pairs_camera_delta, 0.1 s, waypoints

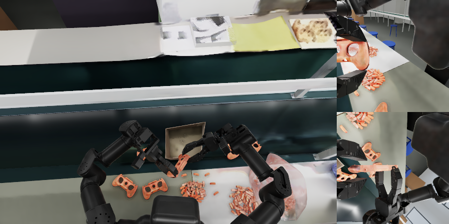R 93 228 1053, -81 56 20, -59 -77 -25, 44. L 21 307 1024, 65 72 23, -49 17 85, 68. Camera 1287, 1 -46 -89

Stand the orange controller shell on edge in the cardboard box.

R: position x=+0 y=+1 z=+1 rotation rx=+0.0 ry=+0.2 rz=-0.3 grip=+1 | L: position x=+0 y=+0 z=+0 rotation rx=-0.2 ry=-0.3 rz=+0.0 grip=-19
